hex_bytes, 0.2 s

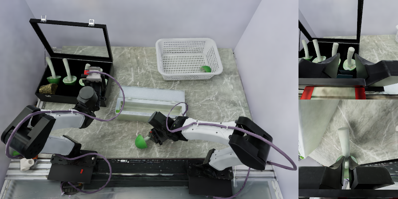R 33 893 314, -24 92 32, 53 40 -75, 9. L -231 754 563, -7 -3 100, 99 8 8, 43. Camera 939, 2 87 50, 100 -2 0

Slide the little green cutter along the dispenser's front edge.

80680D81E800800800F498427FC7C580080080081A
